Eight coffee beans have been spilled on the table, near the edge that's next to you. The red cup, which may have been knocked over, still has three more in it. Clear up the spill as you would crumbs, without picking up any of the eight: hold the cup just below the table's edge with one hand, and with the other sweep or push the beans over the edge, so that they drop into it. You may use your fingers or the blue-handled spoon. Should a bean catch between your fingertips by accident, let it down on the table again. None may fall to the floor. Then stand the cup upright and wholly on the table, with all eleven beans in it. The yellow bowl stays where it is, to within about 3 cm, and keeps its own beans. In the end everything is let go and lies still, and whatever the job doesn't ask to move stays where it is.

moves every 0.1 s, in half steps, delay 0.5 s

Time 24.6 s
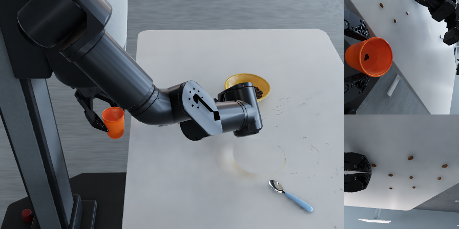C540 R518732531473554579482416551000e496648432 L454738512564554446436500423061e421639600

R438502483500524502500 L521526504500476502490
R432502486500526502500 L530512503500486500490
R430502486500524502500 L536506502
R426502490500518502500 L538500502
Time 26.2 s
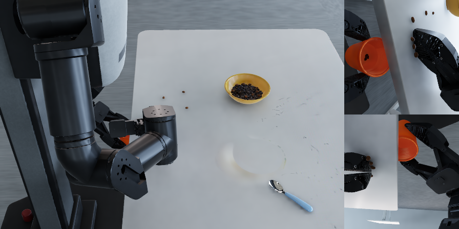C540 R479732525488554583492416553000e458660401 L465754515579555473468500405061e412652579

R484502498
R488502497
R492502497
R496502496
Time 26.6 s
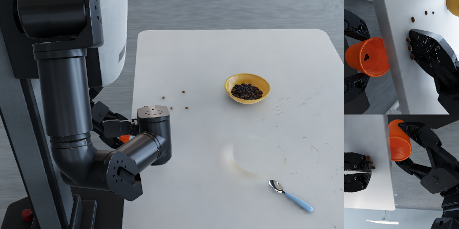C540 R475732524488554583492416553000e456660400 L464754515579555473468500405061e412652579

R498502496
hold
hold
hold
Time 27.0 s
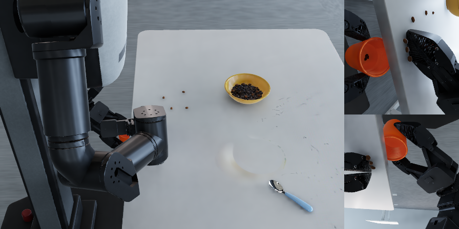C540 R473732524488554583492416553000e455659400 L464754515579555473468500405061e412652579

R488500499
R478500499
R466500500
R464502500
R464500500
R466500498
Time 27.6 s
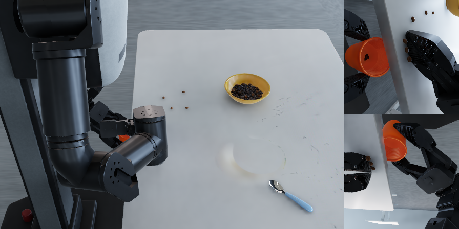C540 R473732524488554583492416554000e454659399 L464754515579555473468500405061e412652579

R484490500
R500478502
R531474508 L501500508
R554480514 L500500516
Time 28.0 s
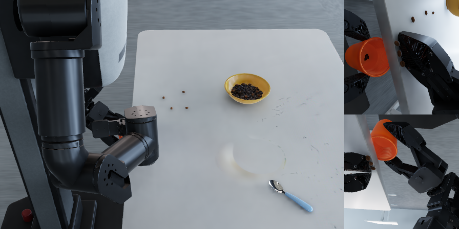C540 R466732524488554583492416554000e451659398 L464754515579555473468500405061e412652579

R575490522 L500502532
R575496524 L499502544500498500490
R577500523 L499504546
R577500523 L498506538
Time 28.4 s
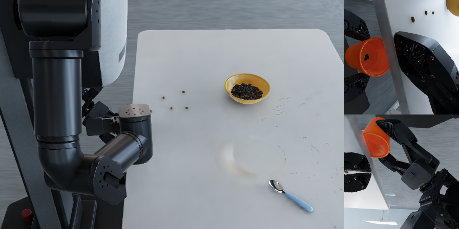C540 R464729524487554583493416554000e451659398 L464754515579555473468499405061e412652579

R579498523 L499504530
R577498525 L499504528
R577496525 L499504522
R575496526 L498504520
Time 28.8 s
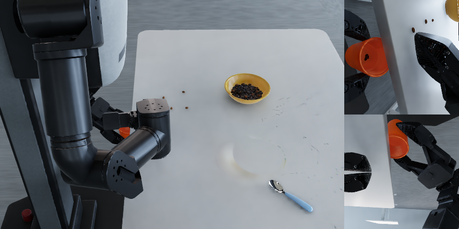C540 R476728528487554583492416554000e457660402 L464753520580554473469499405061e412651581

R577496523 L498504518
R577496523 L500504520
R577496523 L500504516
R577496525 L500502514e492496499
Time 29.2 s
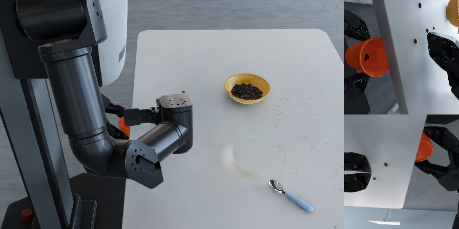C540 R492728533487555583492416554000e468660411 L464754526580554473469499405061e413650584

R565506521 L499502510
R552516516 L501502506
R527524507
R512524503
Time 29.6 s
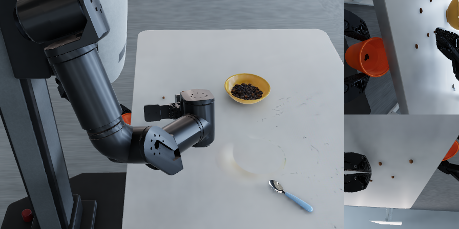C540 R504728537487555583492416554000e477659418 L464754528580554473469499405061e413649584

R490516501
R478506501
R451504498e480510466
R435502495e471512457
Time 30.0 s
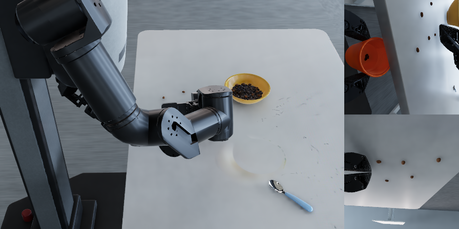C540 R515730541488554583492416554000e485656426 L464754530580555473469499405061e412649585

R421504495
R423502499
R427502498
R425504497
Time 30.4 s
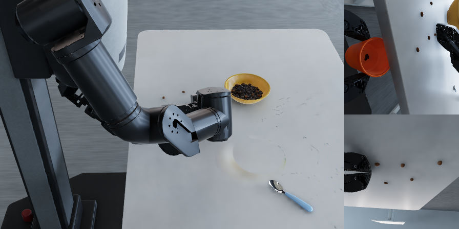C540 R514732541488554583492416553000e484656427 L464754530580555474469499405061e412649584

R427502498
R427504496
R431504498
R441502497
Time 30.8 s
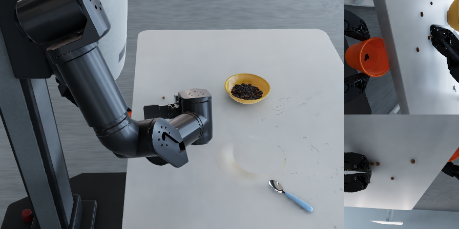C540 R500732541488554583492416554000e477659420 L464754530580555474469499405061e412649584

R451504498
R473504497
R477502497
R479502496
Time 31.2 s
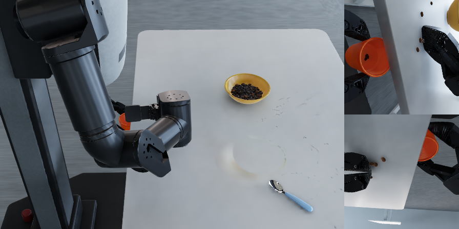C540 R485732541488554583492416553000e468662415 L464754530580555474469499405061e412649584

R476502499
R480502498
R484502498
R486502498
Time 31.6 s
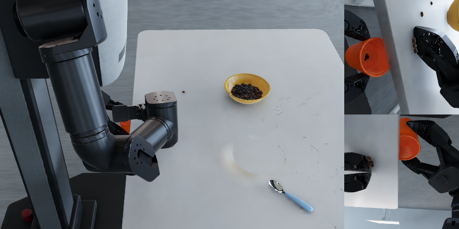C540 R479732540488554583492416553000e464662413 L464754530580555474469499405061e412649584

R488500499
R488500499
R488500499
R492500499
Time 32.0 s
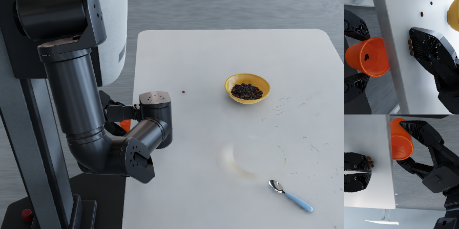C540 R475732540488554583492416553000e462663412 L464754530580555474469499405061e412649584

hold
hold
hold
R490502499
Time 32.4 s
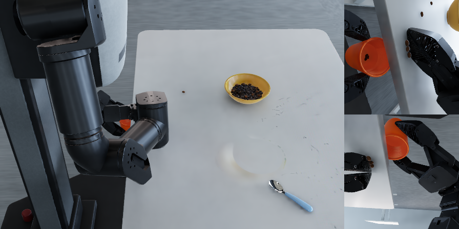C540 R473732540488554583492416554000e461663411 L464754530580555474469499405061e412649584

R480500500500502500500
R466500500
R462500498
R462500498
R466500500
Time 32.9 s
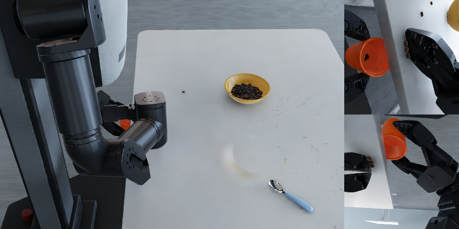C540 R472732540488554583492416554000e459663411 L464754530580555474469499405061e412649584

R482488502
R500478502
R529476511 L499500508
R552482518 L500500514
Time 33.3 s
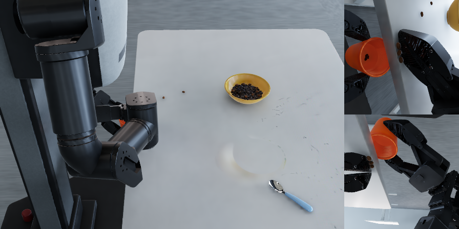C540 R466732540489554583492416554000e456663410 L464754530580555474469499405061e412649584

R572488528 L499502528
R574494530500502498500 L497504541
R574498530 L497504541502498500490
R572498528 L496504535
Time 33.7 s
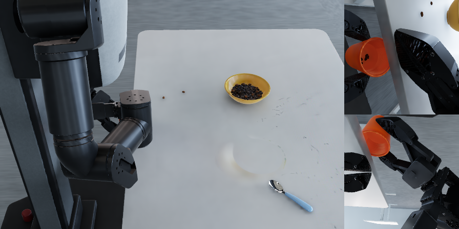C540 R464730540488554583493416554000e455663409 L464754530580554473469499405061e412649585

R574498530500504500500 L495504525
R574498530 L495502525
R570496530 L497502523
R574496530 L496502521
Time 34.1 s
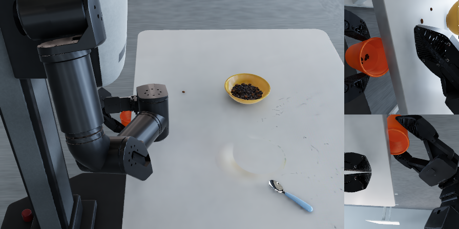C540 R476728545488555583493416554000e462663415 L465754534580554473469499405061e412648586

R574496530 L496502519
R574496530502502498500 L496502519
R572496530 L496502515
R570496528e558468546 L497502510
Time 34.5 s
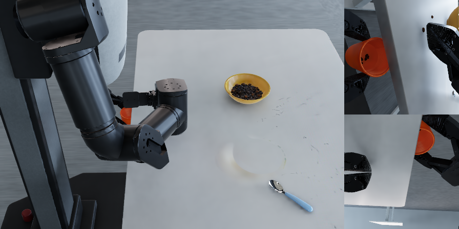C540 R491728551489555583494417555000e471662424 L464754539580554474469499405061e412647586

R561506523500502500500e551468544 L497502506
R552520516 L497502506
R525526509498502500500 L497502506
R514526502 L498502504
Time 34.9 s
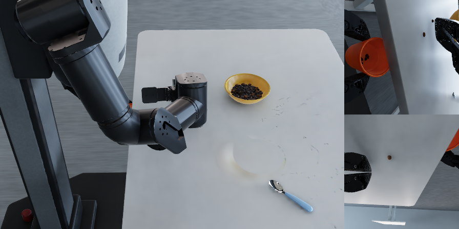C540 R503728556490555583494416554000e479659432 L464754541580554474469499405061e412647587

R486518500498494498500
R471512495498486496500
R449504498500480500500
R433502496498476500500
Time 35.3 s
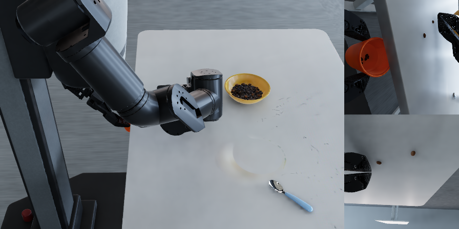C540 R515730561492554584496416554000e489653441 L464754542580554474469499405061e412647587

R427502494498478500500
R431502492500482500500
R430504488500486500500
R428502488500486500500
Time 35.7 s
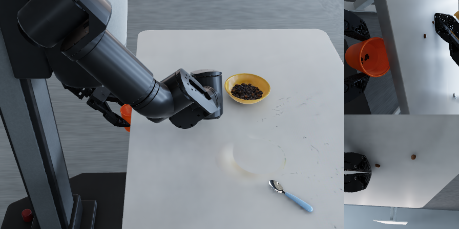C540 R511732561489554584493416553000e493650442 L464754542580554474470499405061e412647587

R428502486498488500500
R432504484498490500500
R456502489
R463502490
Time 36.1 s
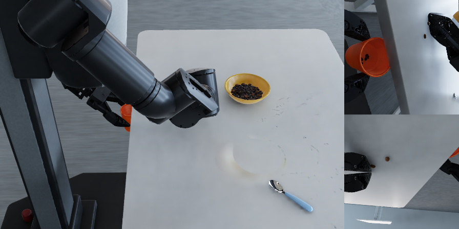C540 R496732560477554581485416552000e493650440 L464754542580554474470499405061e412647587

R463502490
R454502489
R471502493
R479502494
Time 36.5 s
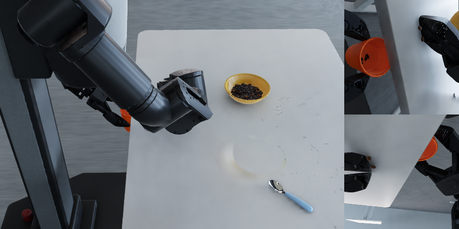C540 R483732558471554579481416551000e491652436 L464754542580554474470500405061e412647587

R481502494
R477502493
R481502494
R485500496
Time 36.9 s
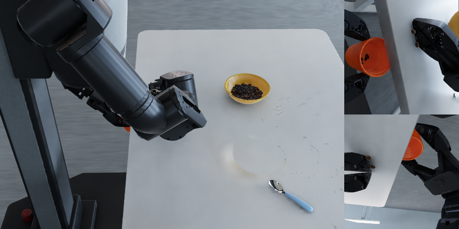C540 R478732556471555579481416551000e488654432 L464754542580554474470500405061e412647587

R485500496
R486500498
R488500497
R490500497e485508494
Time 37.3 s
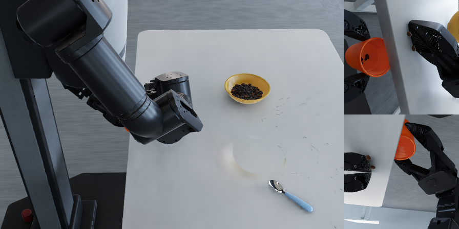C540 R474732555472555579481416551000e487655430 L464754542580554474470500405061e412647587

R494500499e487508495
hold
hold
hold
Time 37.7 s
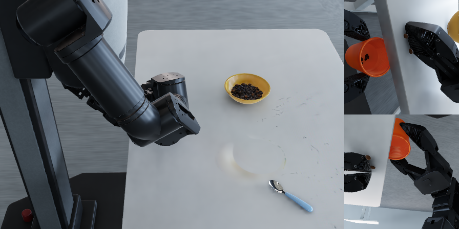C540 R472732555471555579481416551000e486656429 L464754542580554474470500405061e412647587

R490500497
R477500493
R465500492
R459500493
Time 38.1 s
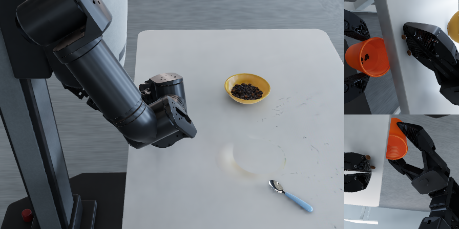C540 R470732555471555579481416551000e484657428 L464754542580554474470500405061e412647587

R459500493
R461500490
R477488495
R492474499
R511450505
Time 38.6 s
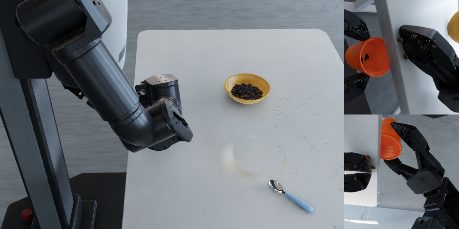C540 R465732553472555579481416551000e482658426 L464754542580554474470500405061e412647587

R521434508
R531430510
R535434510
R525460505
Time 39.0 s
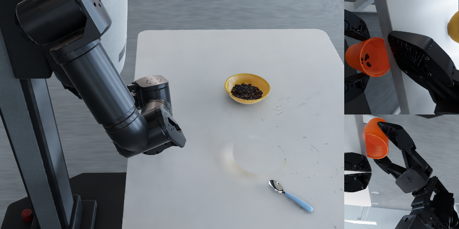C540 R460730552471555578481417552000e480658423 L464754542580554474470500405061e412647587

R510484503
hold
hold
hold
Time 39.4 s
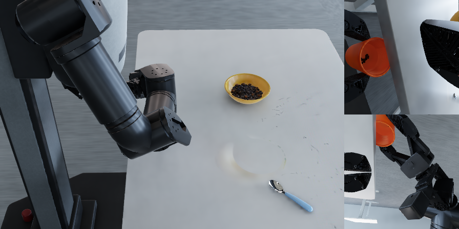C540 R464719553471555578481417552000e482657421 L464754542580554474470500405061e412647587

R503500492500500500540 L490500501
R506498483500500500540 L482500500
R516498462500500500540 L466498498
R522494449502500500540 L453494495
R531494438500502500540 L451482496
R531492436500502500540 L459468495
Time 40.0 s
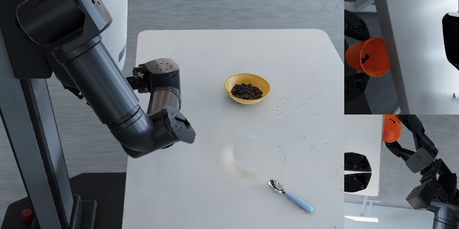C540 R466716553471555579481416551006e484656419 L464755542580554474470500405061e412647587

R531492436502500500530 L477448497
R529492436502500500517 L492436497
R531492436500502500508 L500426496
R531492436 L501424494e496442549
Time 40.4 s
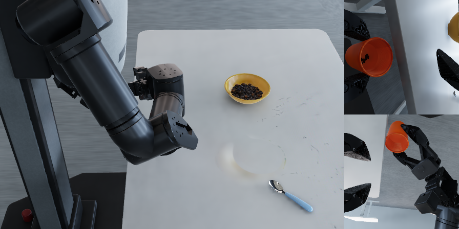C540 R470716543471555578481416552062e484653412 L456753542580554475470500405061e410645587

R531492436 L501424494e497442545
R531492436 L502424498
R528492442 L506428497
R526494449 L507430495
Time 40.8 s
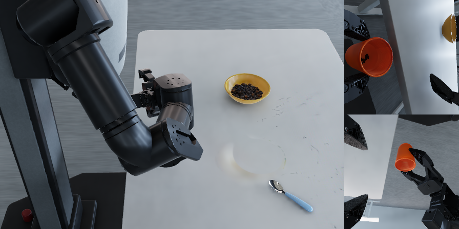C540 R474715531471555579482416551091e485649402 L453744543580555475470500405061e408639593

R521494457 L522444495
R520496463 L536460496
R515496472 L556478500
R513496476 L568488500
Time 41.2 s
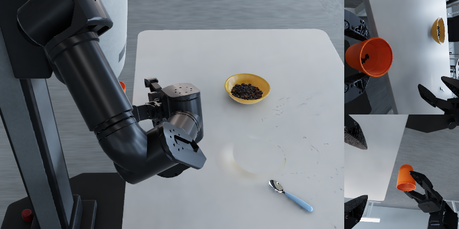C540 R479713518471555579482416552092e485643393 L453729542580555475470500405061e409628602

R510496483 L578492497
R511496487e491500493 L578492497
R507496493e492504497 L550492496
R507500495 L544496497e502498502
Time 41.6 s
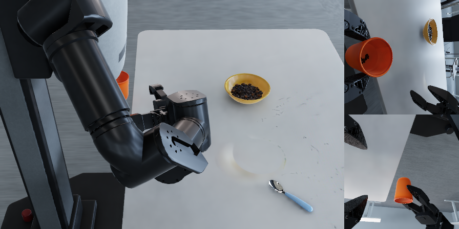C540 R483713509471555579482416552092e484639387 L457720542579555474469500405061e414622609

R505500491 L542502497e502500500
R505500491 L548498500
R504500496 L528496497
R504498498 L524502497
